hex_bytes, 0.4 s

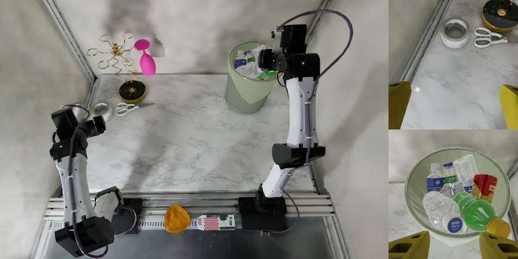R 282 545 613, 2 62 79, 100 -1 -2, 42. L -413 713 435, -24 63 74, 95 0 31, 82. Camera 965, 1 87 50, 100 -1 0

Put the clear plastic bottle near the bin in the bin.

7FD8048037FB7F18048D68008008008008008001E2
